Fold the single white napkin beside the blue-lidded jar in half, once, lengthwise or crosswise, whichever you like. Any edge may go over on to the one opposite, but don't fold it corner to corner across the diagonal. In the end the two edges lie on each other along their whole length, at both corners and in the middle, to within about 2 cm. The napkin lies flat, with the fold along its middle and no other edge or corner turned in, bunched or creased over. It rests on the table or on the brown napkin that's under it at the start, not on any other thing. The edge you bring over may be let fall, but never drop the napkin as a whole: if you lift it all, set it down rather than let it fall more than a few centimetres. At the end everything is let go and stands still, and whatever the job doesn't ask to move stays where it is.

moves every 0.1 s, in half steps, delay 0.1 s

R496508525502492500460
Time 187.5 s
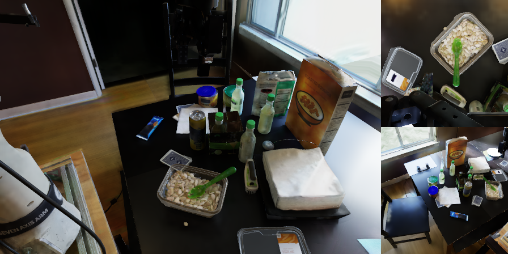C541 R499558359488597478455515588084e406467314

R489516552504486499460
R485524577506478501460
R481530592506474501464
R482532596508472503474
R488524568507480503483
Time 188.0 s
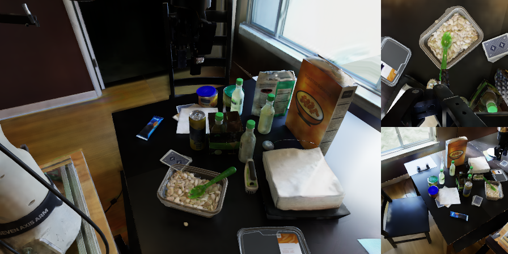C541 R496562371492597479445514582042e408467315

R490524568507480503493
R493524574508478503500
R490528586510476503500
R492520568508482503500
R492522572507480503500
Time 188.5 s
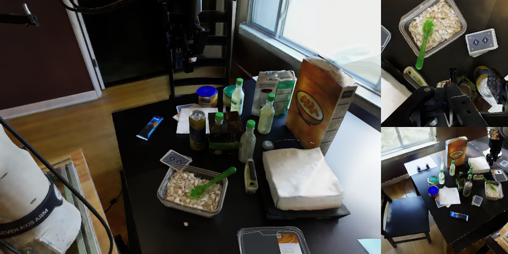C541 R493568384494598481435511575034e412466319

R493526578507478503500
R489532591508474503500
R492524572507480503500
R492528572507480503500
R493530576508478503500
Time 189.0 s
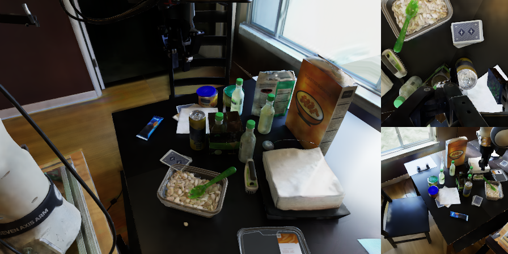C541 R491574396497598483425509566034e417467324

R490536586509476505500
R492528568507482505500
R492532570507480505500
R493538576507478503500
R492544584508474503500
